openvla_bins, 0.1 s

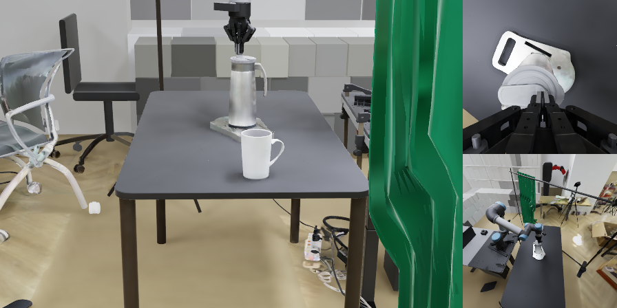R 27 -356 2250, 0 96 29, -75 -20 63, 1. Camera 614, 1 -95 -30

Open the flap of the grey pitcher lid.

128 129 128 128 128 128 1
